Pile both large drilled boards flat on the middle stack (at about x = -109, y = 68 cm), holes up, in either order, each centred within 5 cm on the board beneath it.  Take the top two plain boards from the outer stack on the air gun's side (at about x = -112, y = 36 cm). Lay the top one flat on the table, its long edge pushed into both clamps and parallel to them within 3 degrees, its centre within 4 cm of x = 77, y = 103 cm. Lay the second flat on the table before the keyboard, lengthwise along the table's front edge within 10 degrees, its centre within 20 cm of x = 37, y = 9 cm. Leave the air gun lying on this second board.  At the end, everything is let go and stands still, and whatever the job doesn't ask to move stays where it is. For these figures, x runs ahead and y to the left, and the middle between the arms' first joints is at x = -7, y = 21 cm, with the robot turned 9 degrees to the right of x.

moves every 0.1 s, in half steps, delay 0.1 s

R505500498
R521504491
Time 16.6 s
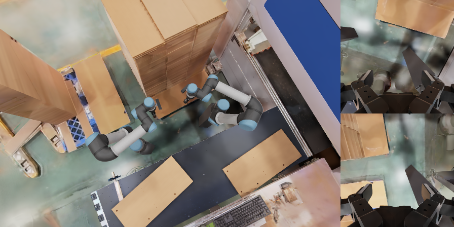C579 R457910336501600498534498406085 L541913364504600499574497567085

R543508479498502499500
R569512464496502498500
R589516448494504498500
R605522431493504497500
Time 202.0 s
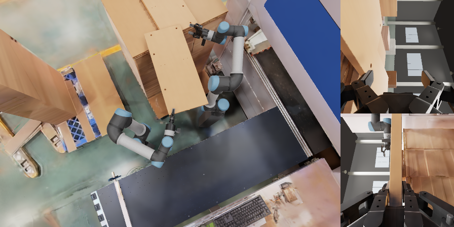C579 R503855327518500598500600500018 L533833489407500537500400501085

hold
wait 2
L498496495506496500500
L492484482519490497500
L487472460538478492500
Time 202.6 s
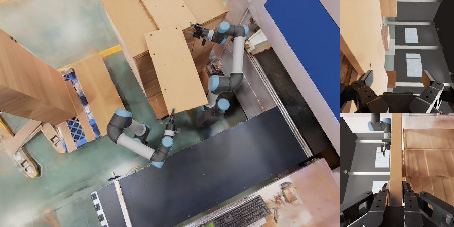C579 R503855327518500598500600500018 L533832489406500535500400498085

L483462437559468488500
L485464418576458484500
L490470405588454481500
L499486398597450476500
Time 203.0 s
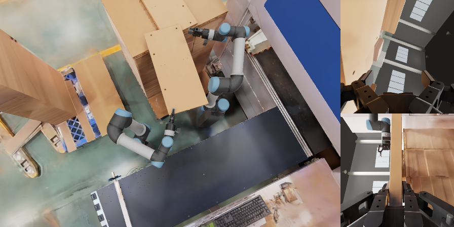C579 R503855327518500598500600500018 L531826477401498514496408460085

L510502398602448473500
L522518407604446470500
L532530423599448470500
L542538442593450470500
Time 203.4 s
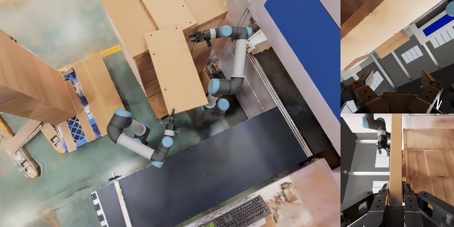C579 R503855327518500598500600500018 L532827461402512487504444417085

L547540459581456471500
L547536476570464473500
L540528487552472479500
L526516496531482487500
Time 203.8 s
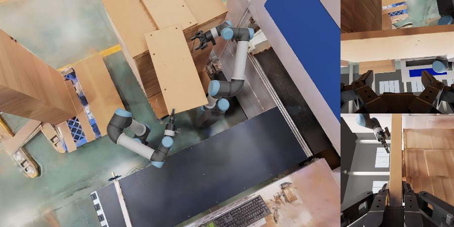C579 R503855327518500598500600500018 L540834453413541474524491403085

L512506498513492495500
hold
hold
hold
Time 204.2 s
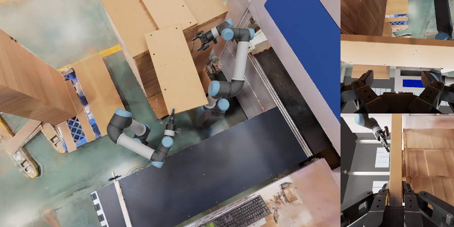C579 R503855327518500598500600500018 L544836452417550474531503405085

hold
L499504493503496497500
L495516472516484492500
L489530443533466483500
L488544419551448476500
L492552410564436471500
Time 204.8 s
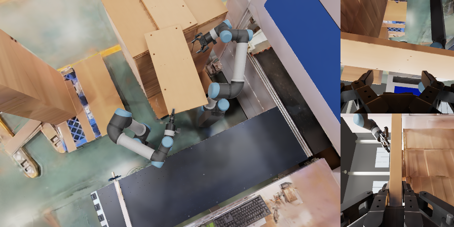C579 R503855327518500598500600500018 L543839446425559471544513411085

L503556410575426466500
L512550420581420462500
L521540435586416460500
L525522452586416460500
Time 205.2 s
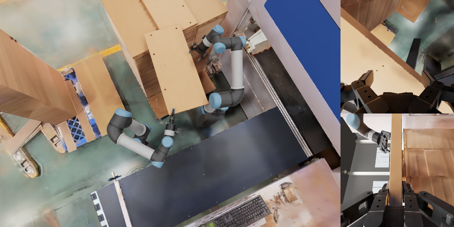C579 R503855327518500598500600500018 L543848433450583475578531445085

L527506468582422460500
L526488480575432462500
L522474488568442468500
L519468491557454472500
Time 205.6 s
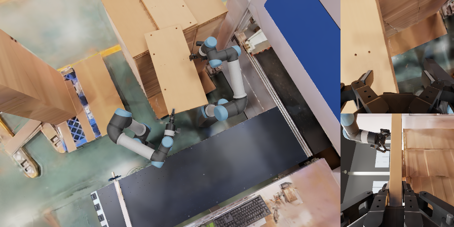C579 R503855327518500598500600500018 L549849427481598510598518511085

L514470493543466479500
L509480495526480485500
L503492497511490494500
hold
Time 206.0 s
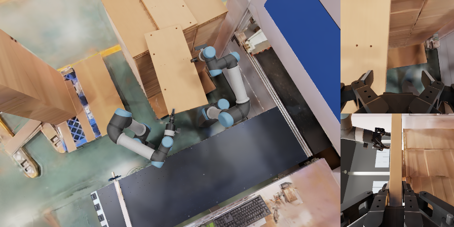C579 R503855327518500598500600500018 L551844426488594532595501532085

hold
hold
hold
R501500509
R504500517
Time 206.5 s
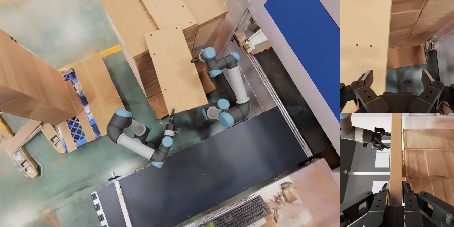C579 R503855327518500598500600500018 L552844426489594533594500533085

R506500526
R509500530
R508500532
R508502532
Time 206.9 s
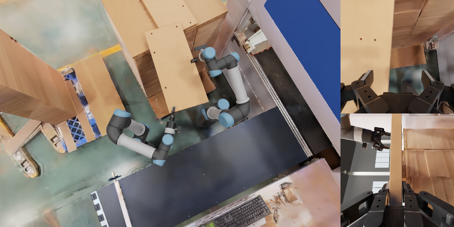C579 R503855330518500598500600500018 L551844426489594533594500533085

R508502532
R510502532
R507500525500498500490
R507500525
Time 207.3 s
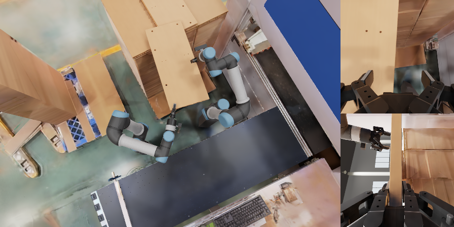C579 R505855337518500598500600500018 L551844425489594533594500533085

R506500526
R508502534
R508502534500498500490
R508502534
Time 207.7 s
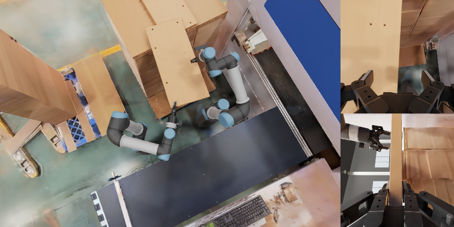C579 R506855341518500598500600500018 L551844425489594533594500533085

R508500534
R508500534500498500490
R507500529
R505502530
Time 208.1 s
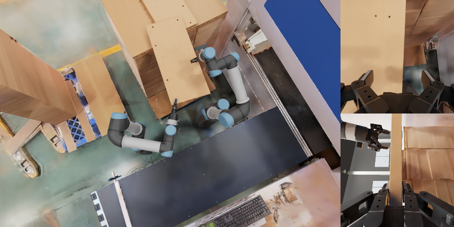C579 R508855347517500598499600500018 L551844425489594533594500533085

R505502530501498498490
R505502535
R508500534
R505500535500498500490
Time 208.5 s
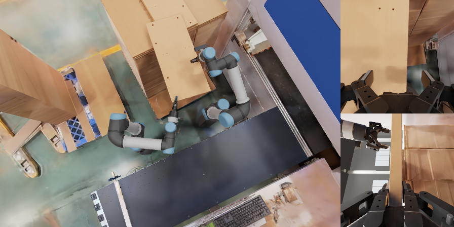C579 R509855352517500599500600500018 L551844426489594533594500533085

R508500534
R505502535
R505502530
R505500530500498500490
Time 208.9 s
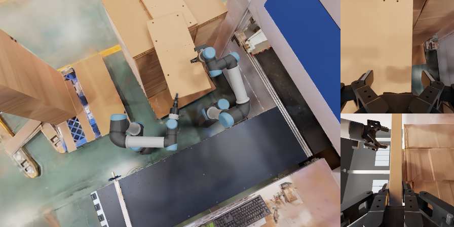C579 R510855359516500599500600500018 L551844426489594533594500533085

R507500531
R505500535
R502500536
R502500536
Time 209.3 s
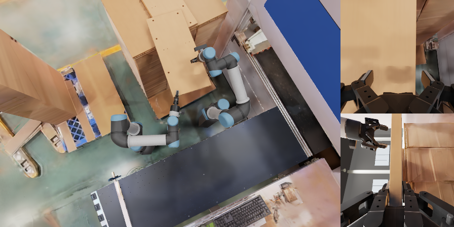C579 R511855364516500599500600500018 L551844426489594533594500533085

R505500535500498500490
R505500535
R505500530
R502500531499498497490
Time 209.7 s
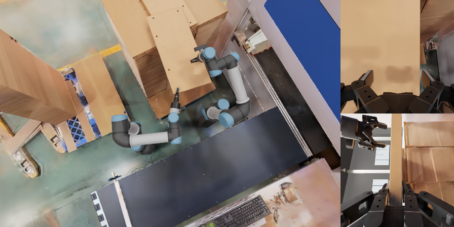C579 R511855370515500599499600500018 L551844426489594533594500533085

R504500532
R502500536
R502500536
R502500536
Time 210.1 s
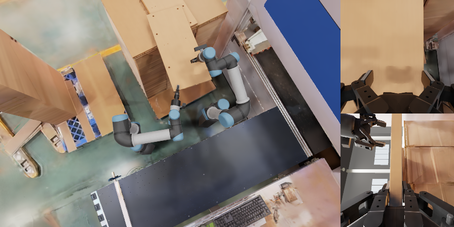C579 R512855375515500599500600500018 L551844426489594533594500533085

R504500536
R502500536500498500490
R502500531
R502498531
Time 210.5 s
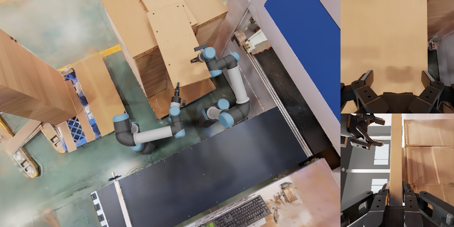C579 R513856381514501599499600500018 L551844426489594533594500533085

R502498531
R501498535
R501500535
R500500537
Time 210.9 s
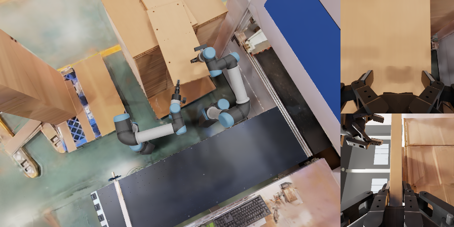C579 R513856386514501599499600499018 L551844426489594533594500533085

R502500538
R502498538
R502498531
R500498530
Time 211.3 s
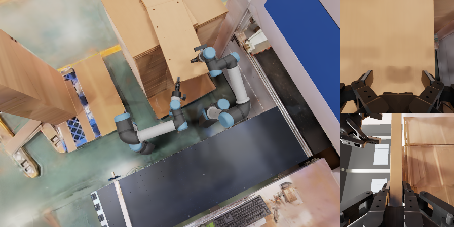C579 R513856393514501599499600499018 L551844426489594533594500533085

R499500532501498498490
R498498536
R498498536
R498498536
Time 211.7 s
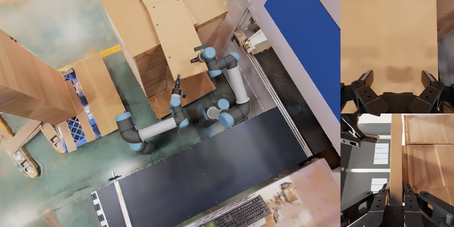C579 R513856398514501599499600499018 L551844426489594533594500533085

R500500537
R498498536
R498498532
R498498532
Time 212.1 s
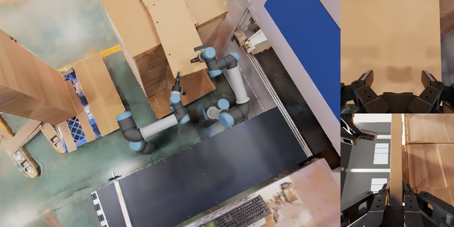C579 R513856404514501599500600499018 L551844426489594533594500533085

R497498533
R497498538
R495498537
R495498537
